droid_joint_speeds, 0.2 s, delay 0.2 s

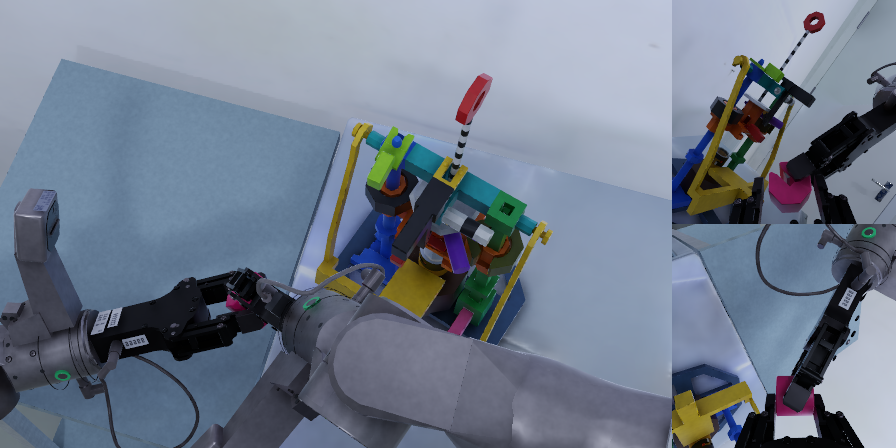R joints 105 19 -103 -110 2 20 49, 377 118 188, 36 45 -82, 21 81 54, 34. L joints -48 73 96 -104 -107 -26 -53, 377 130 172, 42 -87 24, -77 -20 60, 48. Camera 104 -29 1031, 39 12 -91, 29 -96 0

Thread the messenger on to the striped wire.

[0.00, 0.00, 0.00, 0.00, 0.00, 0.00, 0.00, 1.00, 0.01, 0.01, 0.01, -0.03, 0.00, -0.03, 0.05, 0.93]
